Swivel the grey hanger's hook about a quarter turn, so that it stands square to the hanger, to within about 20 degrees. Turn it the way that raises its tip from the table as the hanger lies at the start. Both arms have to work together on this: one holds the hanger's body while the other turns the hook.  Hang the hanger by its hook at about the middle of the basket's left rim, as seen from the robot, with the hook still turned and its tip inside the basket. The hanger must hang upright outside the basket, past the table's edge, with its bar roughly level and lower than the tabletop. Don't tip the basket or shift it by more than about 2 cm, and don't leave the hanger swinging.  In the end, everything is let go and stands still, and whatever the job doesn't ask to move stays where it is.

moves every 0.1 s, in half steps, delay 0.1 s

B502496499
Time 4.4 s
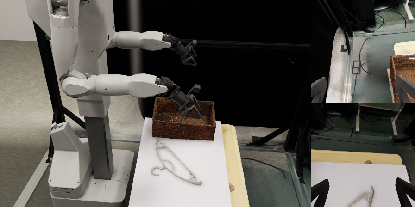C535 R554727556578560483489486402089e405698582 L566730702579561500488516402089e415698710 E500569

R496504496 B505491500
R496504496 B507487500
R496504498 B509484500
B511482500
B512482500
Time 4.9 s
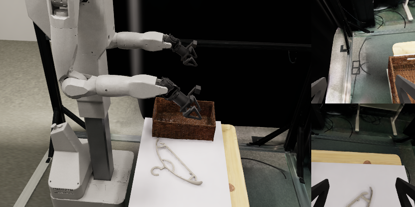C535 R555727553578560483489486402089e405698579 L567730699579561500488516402089e415698707 E500569

B512482500
B512482500
B512482500
B512482500
B512482500
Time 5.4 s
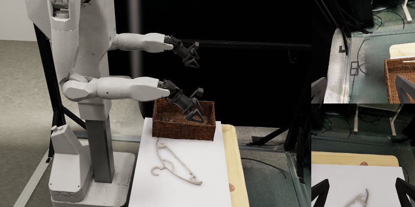C535 R557727547578560483489486402089e408698573 L569730693579561500488516402089e418698702 E500569

B512482500
B512482500
B512482500
B512483500
B513483500
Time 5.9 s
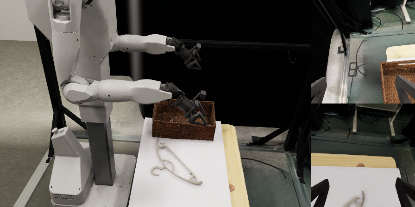C535 R559727542578560483489486402089e410698568 L571730688579561500488516402089e420698697 E500569

B513483500
B513482500
B512482500
B512482500
B512482500
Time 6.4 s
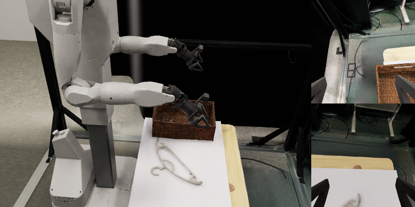C535 R562727536578560483489486402089e412698562 L574730682579561500488516402089e423698691 E500569

B512482500
B512482500
B512482500
B510486500
B508491500
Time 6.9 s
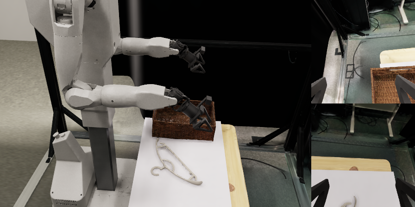C535 R564727531578560483489486402089e414698557 L576730677579561500488516402089e424698686 E500569

B505495500
hold
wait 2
R491516509504506504500 L498500498492506503500
R480532520511512507500 L496500496483510506500
R469552535515516511500 L494498501479512508500
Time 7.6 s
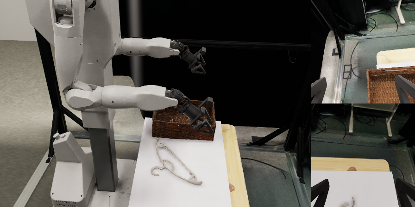C535 R563728529576562481485487402089e415699559 L576730673578562493483510402089e425698686 E500569

R464564544519518510500 L495498507483512508500
R464564546519518510500 L496498502483512508500
R464562542519518512500 L496498500483512508500
R464560540517518512500e491496545 L496498502483510508500
R464560540517518510500e490496535 L496498502483512508500
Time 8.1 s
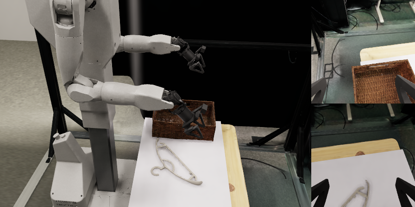C535 R555743539567571479470500405089e413698575 L574730673572565474473492404089e427697692 E500569

R464562542517516510500 L496500502483512508500
R461564534517520512500 L496500502483512510500
R464560544519520512500 L494500503483512510500
R467558550521518510500e492496523 L494498499487514511500e519486548
R467558548519518510500e489498507 L492498499491514515500e523484550
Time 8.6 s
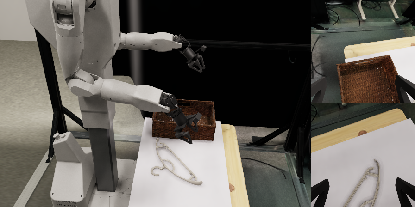C535 R547756547558579480456510411089e412697585 L573730672564564458464476410089e430696698 E500569

R476540519509510507500e488502485 L497498506497508510500e518490534
R472540505507512507500 L498496504497508508500
R472544523513514509500 L489500491497512514500
R480534522511510507500e496500498 L489504493501510512500e514492521
R478538536513512507500e493500493 L496494502505508510500
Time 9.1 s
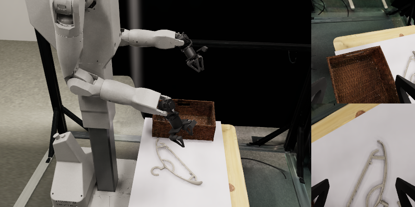C535 R539768554548586484444516419089e410697586 L570730670551570449459468415089e434693706 E500569

R475546531513514507500 L489496495505512514500
R474536501505512508500e497502492 L492498499503508512500e518490522
R474540521511512509500e495500492 L502494502504504504500
R489522525508506503500 L496500500507504507500
R477536514509512507500 L488502497511510513500e548428630
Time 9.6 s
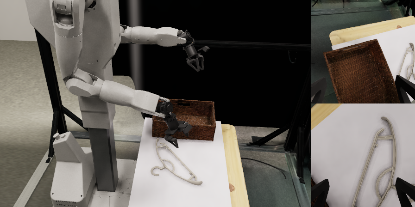C535 R534777561543590488436520426089e409697586 L568730668543574448456467416089e439689714 E500569

R472546523511516509500e500500496 L484500506516512518500e570402652
R469554535515518511495e501502492 L488496515522512518500e584390650
R474548539515512509495 L488494517524512520500e598374647
R477538514511512507500 L486496518524512520500e595376627
R481532512509512507500e503502486 L486496520522510518500e587386606
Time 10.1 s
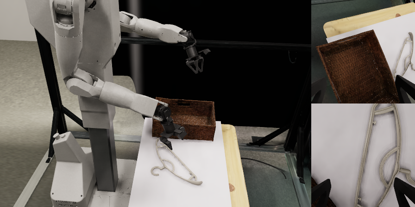C535 R527788565535593492426522436084e409697586 L565731664531581451453468418089e449676733 E500569

R488524519507508505500e500504476 L493492527520508514500e575402583
R494518517504504504500 L501488528517506510500e565416562
R495514494502506502500 L508484523513504505500e550436541
R498510498502506502500e502504480 L514482515508502501500
R499508506504504502500e499504474 L511486507506502501500
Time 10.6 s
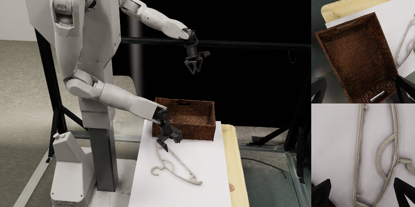C535 R524793570531595495422523442084e409697584 L562731666521588458452472417089e461662745 E500569

R498510502502502502500 L500498498506502503500e529470513
R497510494502504502500 L496500496505504506500e531466513
R498508500 L509488507504502502500
R500504504e502502482 L517482508
Re500502482 L509492505e509488505
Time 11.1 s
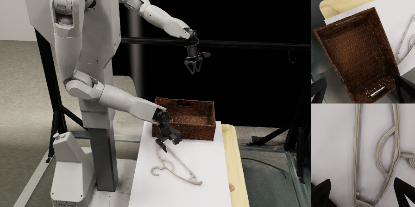C535 R523795572530595498420524445084e409697582 L562730665518590460450473417089e466657747 E500569

R503498494 Le506490503
R505498487 L500500504
R505498493 L505496506
R506498495 L504498504
R504498496
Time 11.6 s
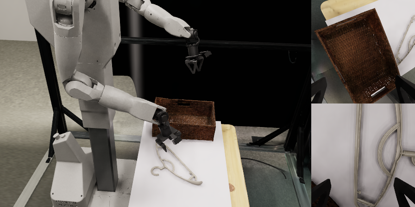C535 R523795572530595498421524444084e409698580 L562730665517590460451473417089e467655748 E500569

hold
hold
hold
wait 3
R506520495501504508500
R511540491501504514500
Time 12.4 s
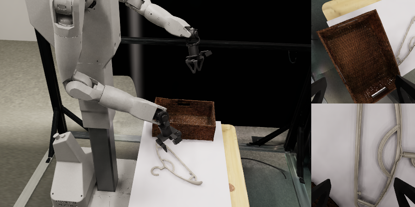C535 R523796571529596497420523444084e411698580 L563730666517590461451473417089e467655748 E500569

R523556486504504520500
R531556491504504522500
R531554493504504520500e600494476
R526528499503502510500e562496476
R516524500501498508500
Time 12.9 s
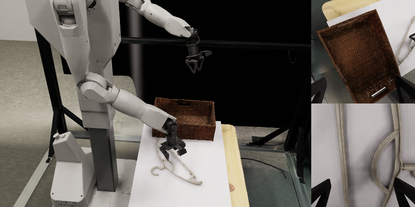C535 R527809568513599499415510448084e428697577 L563730666517590461451473417089e467655748 E500569

R505530491501500510500
R497538494501500512500
R508524497503502508500
R514516501502500504500
R512512501500500504500
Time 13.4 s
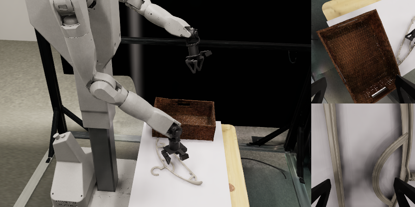C535 R527816567504600499415503448084e439695574 L563730666517590461451473417089e467655748 E500569

R506514501
R502514502500500504500
R502514504
R504514504502500504500e531492485
R506508501e521494486
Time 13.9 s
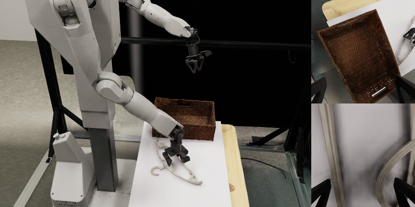C535 R528820567501600500414501448084e446694573 L563730666517590461451473417089e467655748 E500569

R506500495500500500494
R505498493498500498494
R500500500500500500488
R500500502500498500488
R498500504500498500488
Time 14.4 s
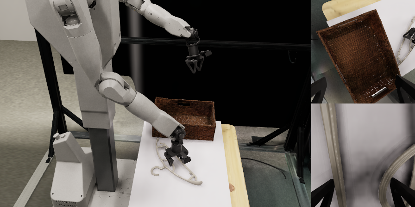C535 R529821567500600500414500448067e449693572 L563730666517590461451473417089e467655748 E500569

R500500502500500500488
R500500502500500500488
R500500502500500500488
R498500500500500500504
hold
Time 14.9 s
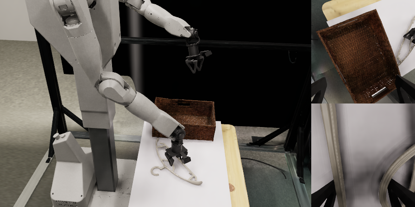C535 R529821567500600500414500448066e448693572 L563730666517590461451473417089e467655748 E500569

hold
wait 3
R500478500
R502456500500498498500
R501438506493488493500 Le515476511
R493436511487478489500 Le522468514
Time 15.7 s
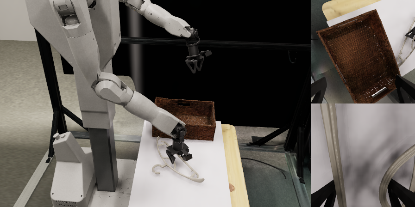C535 R531812567503600498416501446066e441695572 L562731665517590460451473417089e467654748 E500569

R487448515483470488500 L507492505
R487462511482468486500 L515488507
R490464503482468486500
R494462499482468486500 L489508495e521466512
R496462500480468484500 L488510497e525460513
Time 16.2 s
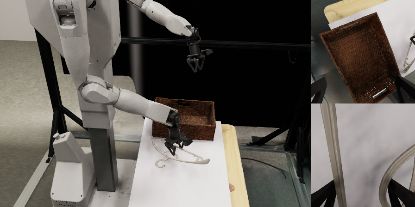C535 R530802570516598486432501427066e426698570 L563729666518590461451474417089e470651750 E500569

R498462502480468484500 L502494504e523462512
R496462504480470484500e450502483 L523480508501498494500
R496462502480470484500e452500485 L510492503
R495462509482470486500 L485512495
R495464513482466486500 L478520496e517472508
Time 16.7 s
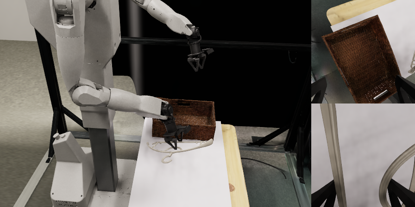C535 R531790573537590477457495410066e414699563 L564729666519590461450475417089e473646751 E500569

R496466502480468486500 L492506499e521468508
R498466496480470484500e466496465 L513486505
R500470500480470484500e469496469 L522478504
R497472508482468486500
R498476516482466486500 L484516498e515478505
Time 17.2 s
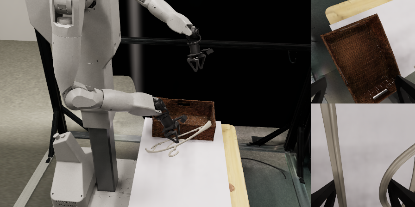C535 R531782577556580476483483403066e407698554 L565727666520590461450475417089e475642752 E500569

R500474502480468484500 L482516500e517476504
R502478498480470484500 L504494502
R504478502480470484500e493490452 L522480502
R505480508480468482500e498490456 L506496501
R507480509482468482500 L488514501e512480503
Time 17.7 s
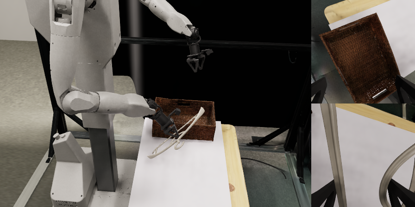C535 R531778579572567481506467406066e405696542 L565727666520590461450475417089e477640753 E500569

R507482511482468484500 L481518490496512502500e516480500
R510484503480470484500 L496504478491522495500
R512484503480468482500 L513494469489528489500
R513488505480468482500 L502504464489532491500
R507494505480468484500 L489514455489536493500
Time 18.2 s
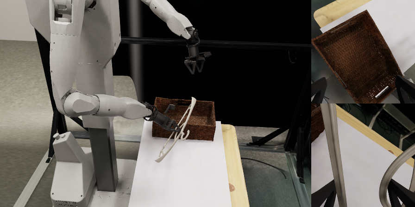C535 R532774584584553495526451417066e408693532 L562730661514587453435472430089e480638752 E500569

R507496505480470484500 L487516453487538491500
R509494507480470484500 L492514457487536491500
R511494507480468484500 L498508458487536491500
R511494507480468482500 L496508458487536491500
R513496505480470482500 L493510454487536491500
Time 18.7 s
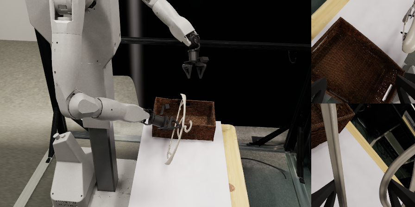C535 R531773589590543510538435434066e412691525 L559734652504581442415472455089e485639748 E500569

R511496505480470484500 L493510454489536491500
R511494509480468484500 L494512456489538491500
R511494509480468484500 L493510454487538491500e520526464
R513494507480470482500 L494510456487536491500e516530462
R513494507482470482500 L485516455487536493500
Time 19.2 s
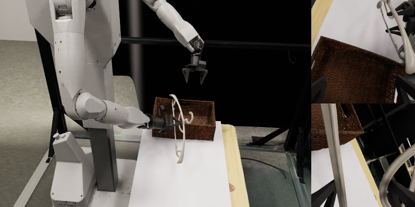C535 R532773593589532531543419461066e420688519 L558735641490575435403478491089e491643739 E500569

R511494509482468484500 L478522458489538495500
R511492509480468484500 L484518457489538493500
R513492507480470482500e529490487 L491510455487538491500e521526452
R515494507480470482500e529490491 L493508454487538491500e519528450
R507498511482470484500 L491510453487536491500
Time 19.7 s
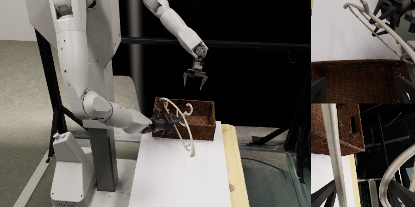C535 R533772597582526550537408487066e427686516 L555739632473570434404486524089e496648729 E500569

R507496513482468484500 L481518456487538493500
R511494509482470484500 L482518460489538493500
R514492501489482489500 L491510471494522497500
R514490499491486491500 L495504474494518497500
R506494503491484491500 L496504478494522497500
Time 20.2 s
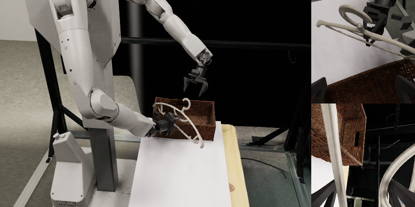C535 R533772600572525564528404506066e434684514 L551742623460565436413494548089e500653718 E500569

R505498506489484491500 L496506482496522496500e507516465
R508496501491488493500 L496504480496516496500e503516472
R508494501493488493500 L492504477494514497500
R506496501493488493500 L488510485496516498500
R506498501493488493500 L491510489498516498500
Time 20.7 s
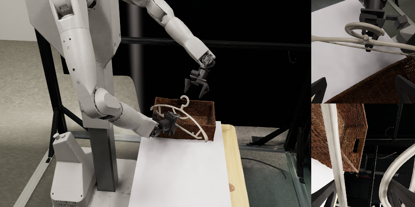C535 R533772602565526571521404517066e437682513 L551743620454564439420499560089e501655712 E500569

R506496501493490495500 L494506484496514496500
R506496499498494496500 L495502488498510498500
R506496497 L496502496
hold
L500502504
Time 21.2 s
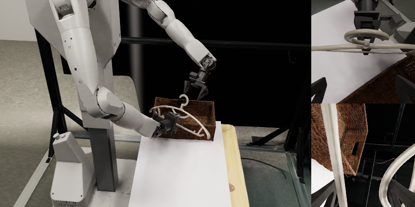C535 R533772603563526573518404520066e439682513 L550744618451564441424501564089e502656709 E500569

hold
hold
hold
hold
hold
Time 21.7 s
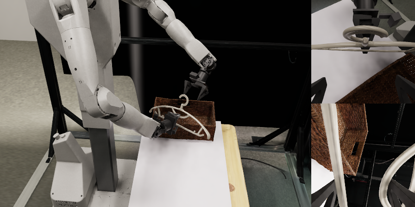C535 R533772603563526573517404520066e439681513 L550744618451564442424501565089e503656709 E500569

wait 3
L487500487
L473500475
L462500464
L462500466
L465504473
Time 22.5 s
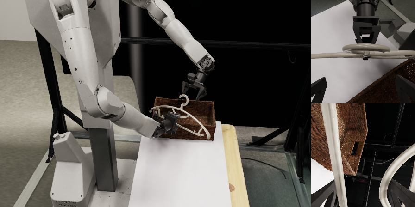C535 R533772603563526573517404520066e439681513 L546743613450564442424501565089e502656709 E500569

L470504479
L478504484
L484502485
L487502489e488512501
L485502489e488512501
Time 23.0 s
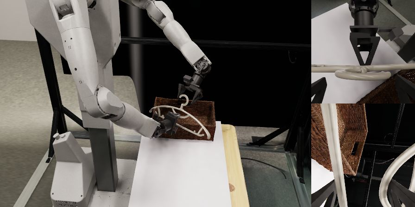C535 R533772603563526573517404520066e439681513 L540744609450564442425501566089e501657709 E500569

L483504488
L485502487
L489500489
L491500493500498500494
L494502499500498500494
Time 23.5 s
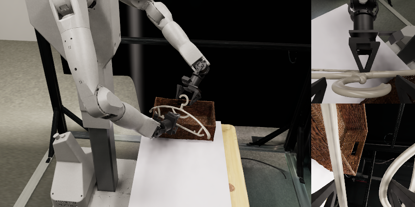C535 R533772603563526573517404520066e439681513 L538744606450564442424501566088e500659709 E500569

L496504500500500500488
L498504500500500500488
L498502500500500500488
L498502502500498500488
L498502500500500500488
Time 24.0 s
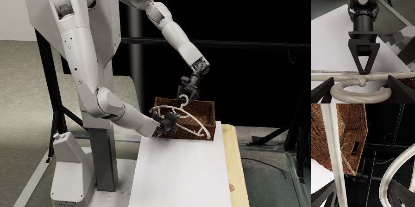C535 R533772603563526573517404520066e439681513 L537744606450564442424501566066e500659709 E500569

L498502500500500500488
L500500500500500500488
L500500500500500500494
L500500500500500500494
L500500500500500500494
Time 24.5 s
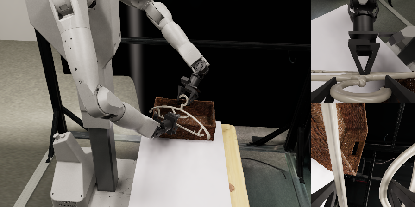C535 R533772603563526573517404520066e439681513 L537744606450564441424501565063e500659710 E500569

L500500500500500500504
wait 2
L500500500502490502500
L500500500505482506500
L500500500507470507500
L498500502507466509500
L496502504507462511500
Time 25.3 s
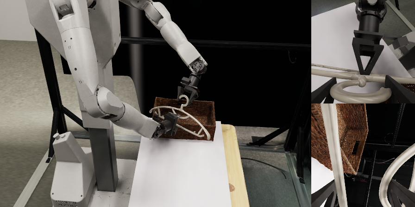C535 R533772602563527573518404520066e439681512 L538744605457564437416496554063e498659712 E500569

L496502504507462511500
L496502504509462511500
L496500504509464509500
L496500504509464509500
L496500504507464511500
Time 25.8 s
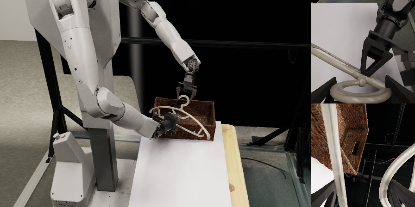C535 R533772602563527573518404520066e439681512 L538744605476567429403485519063e490662720 E500569

L496502504507462511500e460520522
L496502504509462511500e458522520
L494502505509462511500
L492504505507464511500
L494504503507464511500
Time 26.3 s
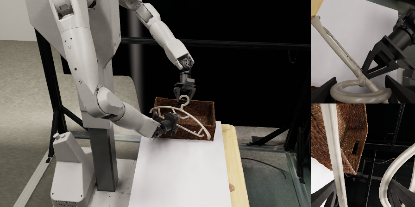C535 R533772602563527573517404520066e440681512 L539744605493570429403478488063e483666725 E500569

L494504503507464511500
L494502503507464511500
L494502503507462511500
L494502503509462511500
L494502499507464511500
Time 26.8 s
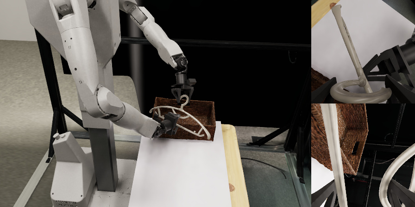C535 R533772602563527573517404520066e440681512 L539745606511575435417471453063e472672725 E500569

L494502501507464511500
L494502501507462511500
L494504501507470509500
L494504497505476508500
L493502495502488504500
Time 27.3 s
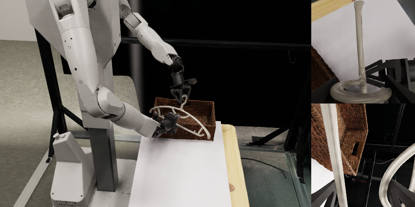C535 R533772603562527573517404520066e440681513 L539745607522579444435469431063e464678722 E500569

L496500498e502498502
Le509492505
hold
L504496502
L502498500
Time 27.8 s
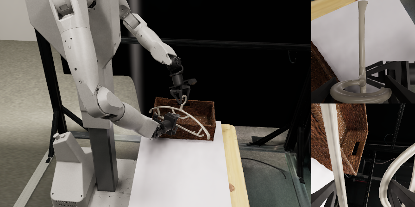C535 R533772602562526573517404520066e439681512 L539745606524580445438469428063e463679722 E500569

L500498500
R500500500498500500515
R500500500500500500515
R500500500500500500512
hold
hold
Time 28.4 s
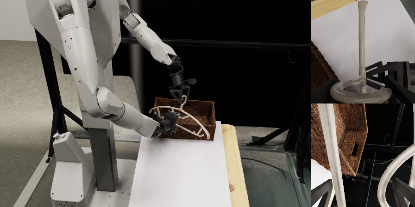C535 R533772603562526574517404520080e439681512 L539745606524580445438469428063e462679722 E500569

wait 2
R491496489 L504500522504494500500
R482492478 L508500543510488497500
R472488465 L507504566514484495500
R465490455 L504508576516482494500e480482540
R461490454 L502508576516482494500e482480540
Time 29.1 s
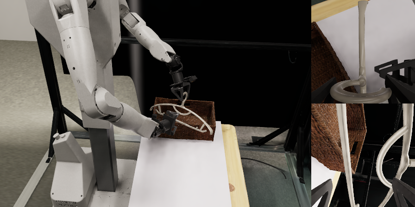C535 R530769598562526574517404520080e437679508 L541745617532584455445478420063e460678726 E500569

R462488458 L508502578515482492500
R464488461 L510500575513482493500
R464488461 L506504576514482495500
R473492473 L501506554510488497500
R480496480 L501504552510488497500
